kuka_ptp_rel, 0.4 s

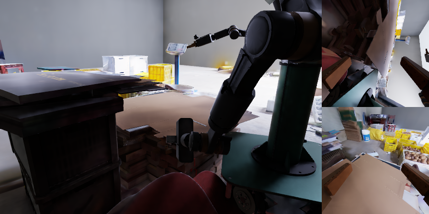R joints 110 -90 76 122 -30 -30 -156, 355 -441 734, 94 -3 -35, -1 -100 4, 72. L joints -121 -63 149 -63 11 -33 -96, 253 213 382, 33 -85 -42, 13 -40 91, 72. Camera 92 915 735, 31 -90 -29, -95 -33 0

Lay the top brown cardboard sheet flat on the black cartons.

L: PTP_REL {A1 -4.54, A2 -5.14, A3 0.25, A4 11.92, A5 4.98, A6 -8.24, A7 -4.49}
